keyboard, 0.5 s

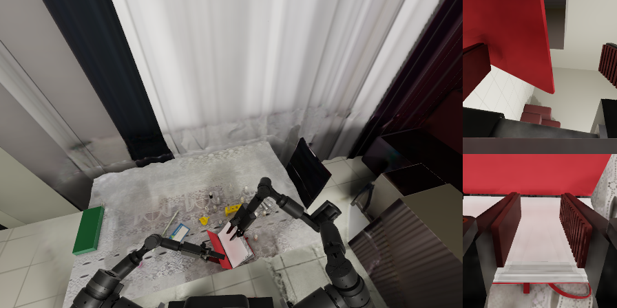R -34 1114 420, -46 86 -24, -46 0 89, 34. L -69 1104 291, 95 21 -21, 21 -98 -4, 86. Camera 1244, -2 73 68, 100 3 0

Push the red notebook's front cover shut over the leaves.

R> d3 f3 w4 j1 z2 L> d19 r9 w12 i1 e2 j2
